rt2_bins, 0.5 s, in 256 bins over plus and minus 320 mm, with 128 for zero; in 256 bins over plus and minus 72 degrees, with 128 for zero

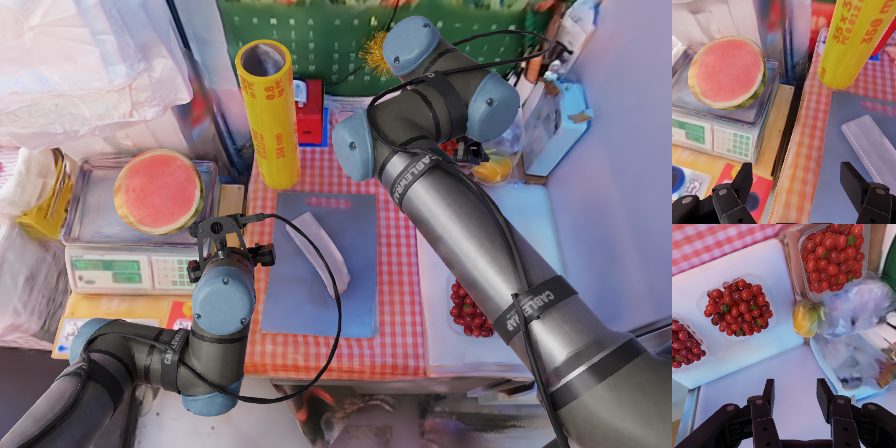R 586 -295 446, 8 -57 -82, 93 -26 27, 46. L 422 161 325, 56 14 -82, 24 -97 0, 84. Camera 93 -6 1147, 43 -3 -90, 0 -100 3

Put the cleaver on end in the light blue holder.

0 99 172 102 179 112 104 58 125 152 139 128 128 116 8
